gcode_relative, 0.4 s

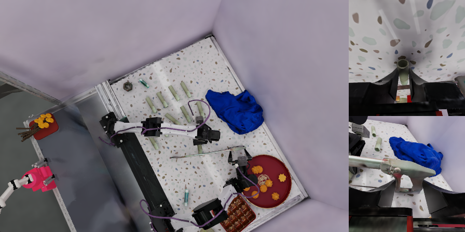R 532 -177 96, 43 90 -11, 89 -40 23, 72. L 381 -34 17, 1 0 -100, 91 -41 1, 25. Camera 219 -13 1434, 9 13 -99, 84 -54 0

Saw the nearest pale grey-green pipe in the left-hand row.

T1 G91 G1 X40.0 Y-17.4 Z2.2 A0.2 B-1.1 C0.1 S30.4
T2 G91 G1 X-0.2 Y0.1 Z0.3 A0.0 B0.0 C0.0 S0.0
